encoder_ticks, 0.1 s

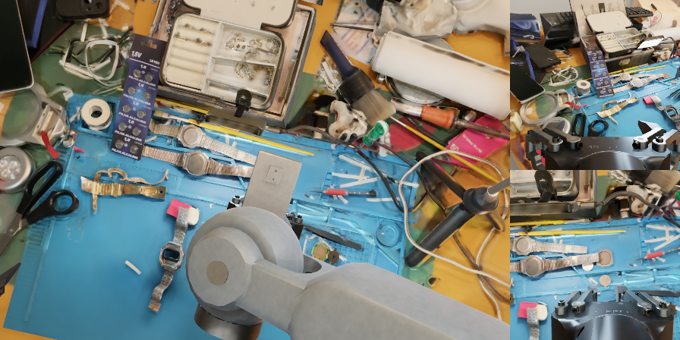R joints 25 71 -79 99 150 -2 69, 465 18 41, 31 1 -95, 3 -100 0, 25. L joints 108 -79 -73 -135 -14 34 45, 306 324 124, 79 -24 -57, -29 -96 0, 103. Camera 355 0 770, 21 7 -98, 34 -94 0
2336,2861,1147,3170,3757,2023,2828,25,3278,1146,1221,508,1892,2437,2560,103

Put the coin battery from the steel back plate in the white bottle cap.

2333,2862,1147,3167,3757,2021,2826,25,3278,1146,1221,508,1892,2437,2560,103
